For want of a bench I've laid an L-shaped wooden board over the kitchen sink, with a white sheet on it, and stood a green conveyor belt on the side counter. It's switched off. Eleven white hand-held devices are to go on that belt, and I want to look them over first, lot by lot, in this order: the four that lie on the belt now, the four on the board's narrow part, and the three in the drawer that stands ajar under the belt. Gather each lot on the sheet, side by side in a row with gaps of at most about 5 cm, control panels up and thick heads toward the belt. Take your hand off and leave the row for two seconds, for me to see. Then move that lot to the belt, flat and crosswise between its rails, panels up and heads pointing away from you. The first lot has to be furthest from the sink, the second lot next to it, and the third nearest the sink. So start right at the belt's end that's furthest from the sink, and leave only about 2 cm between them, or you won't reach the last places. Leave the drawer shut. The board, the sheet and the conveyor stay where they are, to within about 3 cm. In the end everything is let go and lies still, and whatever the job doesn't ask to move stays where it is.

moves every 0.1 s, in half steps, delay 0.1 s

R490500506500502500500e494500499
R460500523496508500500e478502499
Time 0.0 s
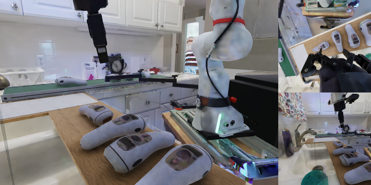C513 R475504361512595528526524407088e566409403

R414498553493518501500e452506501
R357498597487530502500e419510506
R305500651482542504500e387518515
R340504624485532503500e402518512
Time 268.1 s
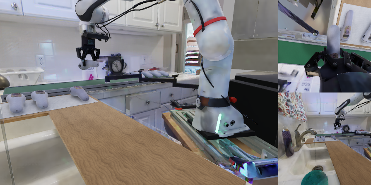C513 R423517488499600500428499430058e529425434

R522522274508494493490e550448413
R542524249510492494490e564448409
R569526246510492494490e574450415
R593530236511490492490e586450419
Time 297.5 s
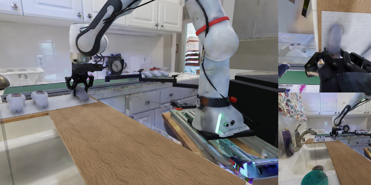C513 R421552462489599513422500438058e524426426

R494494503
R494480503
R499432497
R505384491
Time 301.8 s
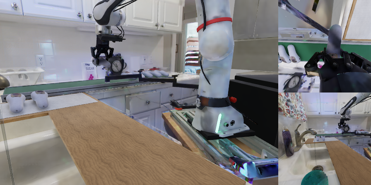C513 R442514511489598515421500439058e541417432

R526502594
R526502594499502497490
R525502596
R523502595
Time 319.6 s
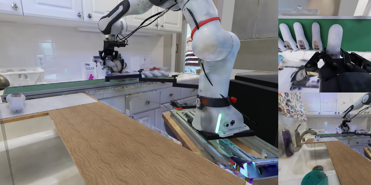C513 R442518556488597523419503441058e532434455

R504502497
R502502496
hold
hold
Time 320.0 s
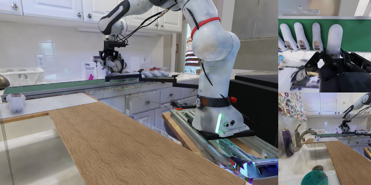C513 R443518556488597523419504441058e532434455

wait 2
R498530499
R500560500
R499574502
R491590511
R485600519
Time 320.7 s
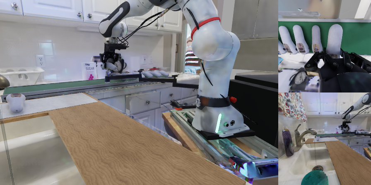C513 R444525554490597521419504441058e531435455

R481594522504502505490
R479584525504502505490
R479572525504502505490
R479554525504502505490
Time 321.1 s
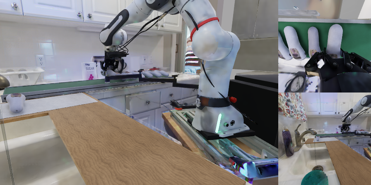C513 R444538554490597521420504440058e529438458

R481542526504502505490
R482528524504502505490
R482518524504504505490
R483512523504504505490
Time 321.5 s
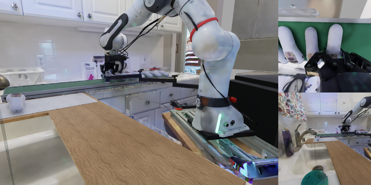C513 R444542555490597521420504440058e528440459

R481510522504502505490
R481508522504502505518
R481508522504502505518
R484510521504502505518
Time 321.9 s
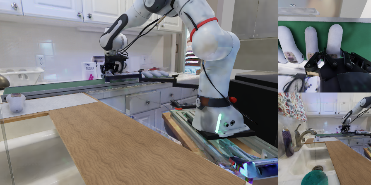C513 R443542555489597521420504441062e528440459

R490512515503502504511
R495514509
R498512504
R500506500
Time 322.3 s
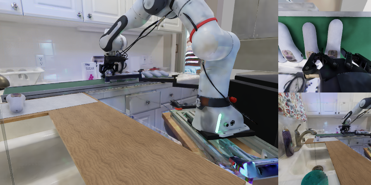C513 R441543558487597523419503441076e527442460

hold
R502496496
R502496496
R504496497
R504498497
R504484493
R505470491
R509422484
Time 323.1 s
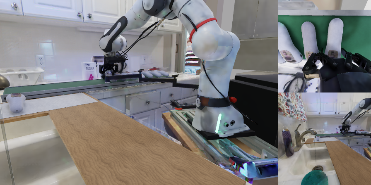C513 R441543558487596523419503441076e527442460

R514378475
R516392475
R517422473496500495500
R514466474496500495500
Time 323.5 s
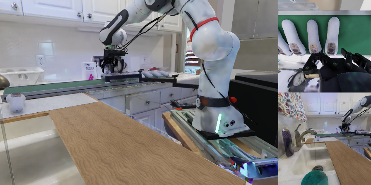C513 R441528558486596525419503442076e529438458

R511498476494500494500
R510510478494500494500
R511510481496500495500
R506506485
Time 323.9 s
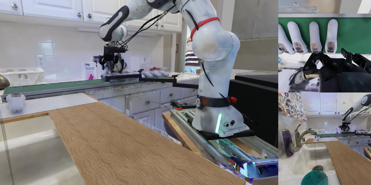C513 R442527557487596524419504442076e530436456

R506500489
R504496493
R505494496
R504492497
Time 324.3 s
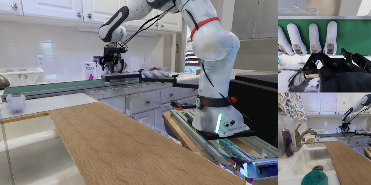C513 R442528555488597523419504442076e530436456

R504494497
R503496499
hold
hold
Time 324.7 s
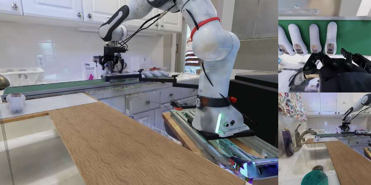C513 R442527555488597523419504442076e530435456

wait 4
R486502492e496504500
R451504464e482508492
R399508419499498502500e461516479
R341514362e439524462
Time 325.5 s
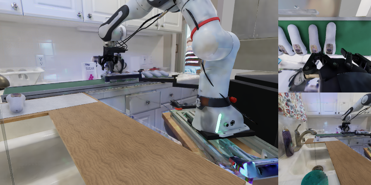C513 R439527551488597523419504442076e528435453

R293520304e416536445
R336518350e429536459
R324522323e421546449
R318526292504500502500e414556437
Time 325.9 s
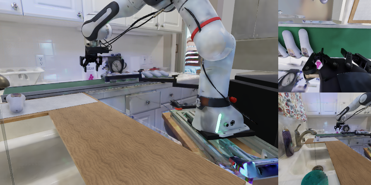C513 R413529521487597522420503440076e520437445

R360522348e430550452
R343526292e423556432
R341528250505500503500e422562414
R378522312505502503500e436554433
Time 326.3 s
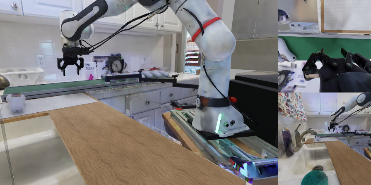C513 R394531493486596523420503440076e513440436

R376526269506500506500e437558415
R390526252505502507500e442560406
R399526232507502508500e447564398
R426522304506502506500e458554422
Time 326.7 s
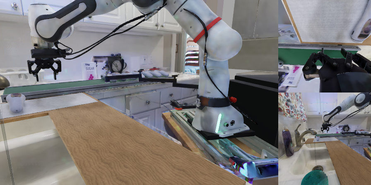C513 R378533455484596525420502440076e506445423

R442520320506502506500e464554428
R455518361503502506500e472548443
R463516402503502506500e478542458
R470514442e480536473
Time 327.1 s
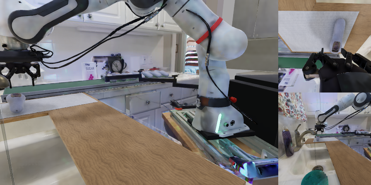C513 R372535424481594527420501440076e502449411

R478512479
R480510503
R483510511
R483510506
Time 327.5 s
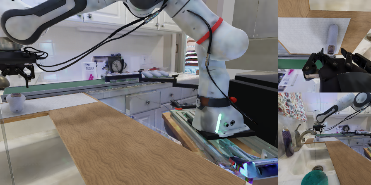C513 R370535419480594528420500441076e501451409

R484512500
R485512498
R488508498
R492502498
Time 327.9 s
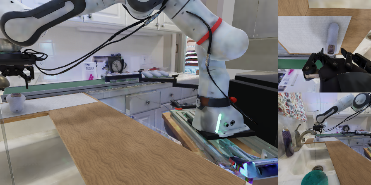C513 R369536419480594528419500441076e500452409

R497498496
R501494498
R504496497
R505498498
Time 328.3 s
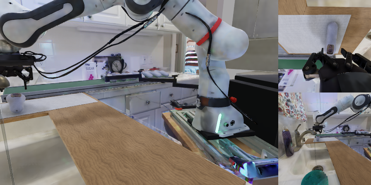C513 R368537419480594528419500441076e500454409

R505500498
R505500498
R505500498
R505500498
R505500498
R505500498
R504520500
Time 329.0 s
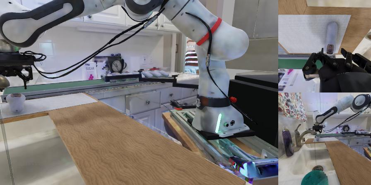C513 R368536419480594528420500440076e500454408

R502542501
R498560504
R490572506
R482574508
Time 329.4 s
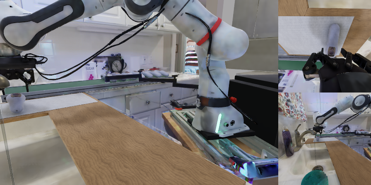C513 R369541419482594528420502440076e499455408

R477572508
R477556508499500506500
R477542505499502506500
R476522503498502508500
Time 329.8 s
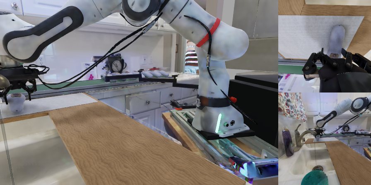C513 R370552421483594528420504440076e497459409

R475510500498502508500
R478504499498502508500
R482502499498502508500
R482502499498502508460
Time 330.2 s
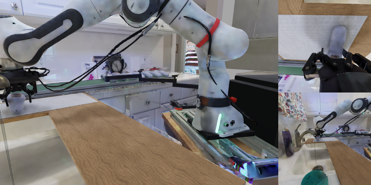C513 R370552421483594528420504440076e497460409

R482502499498502508460
R484504500498502508460
R487504502497502505460
R487504502497502505460
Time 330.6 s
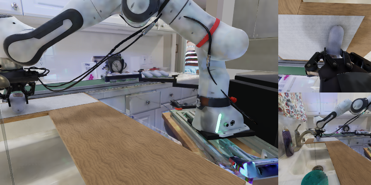C513 R369552421482594528420503440057e497460409

R487504502497502505460
R488504500497502505460
R491504500
R495504497
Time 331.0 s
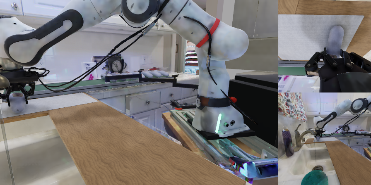C513 R368552421480594528420501440057e497460409

R497504496
R499504497
R498492495
R498480492
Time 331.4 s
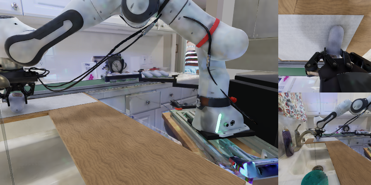C513 R367552421480594527419500441057e497460409

R502442485
R507406479
R514372478
R527350480
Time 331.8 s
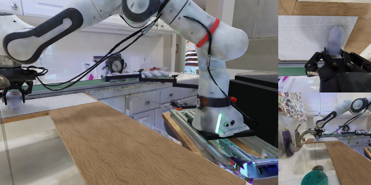C513 R366548419478594526420498440057e497459409

R530376487506500494490
R531412494504500493490
R529452498504500493490
R526476503504500493490
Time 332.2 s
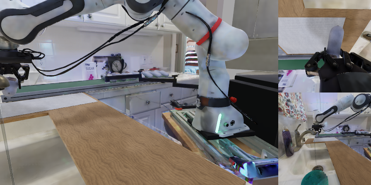C513 R366533417477594526419497441057e500453409

R524484502504498493490
R523482504504498493490
R520480502503498495490
R517480502
